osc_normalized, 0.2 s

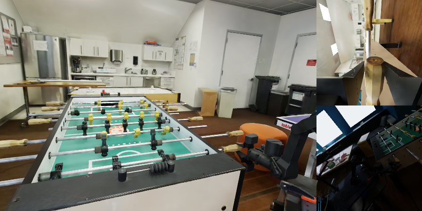R 409 -303 75, 87 -49 -8, -7 4 -100, 32. Camera 254 598 478, 59 -77 -24, -78 -62 6

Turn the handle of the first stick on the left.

[-0.005, -0.007, -0.004, -0.003, 0.006, -0.002, 0.37]
